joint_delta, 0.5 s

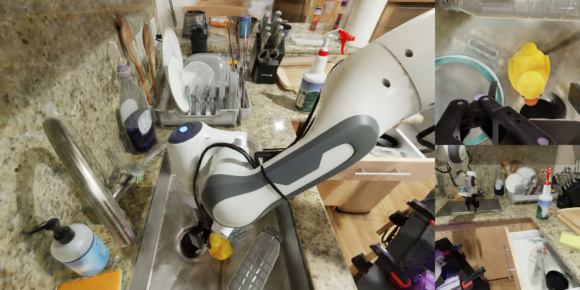R joints 28 50 17 -84 -11 121 27, 483 454 93, -20 -8 -98, -33 94 -1, 81. Camera 281 604 673, 58 -43 -69, -58 -81 1

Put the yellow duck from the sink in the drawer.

R515572487502483572497501
